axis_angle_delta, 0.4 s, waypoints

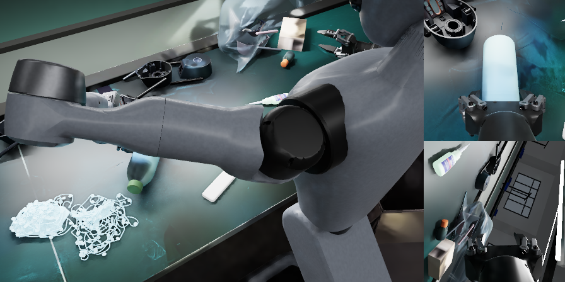R 461 -394 231, 94 32 -8, -7 41 91, 66. L 478 269 40, 16 -47 -87, -62 -73 28, 90. Camera -267 507 849, 59 -38 -71, -54 -84 0

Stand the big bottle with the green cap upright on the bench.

right position: -0.1 -0.2 -0.1; rotation: -0.94 -0.32 0.06 27.9; gripper: 6.6
left position: 0.1 -0.5 -1.0
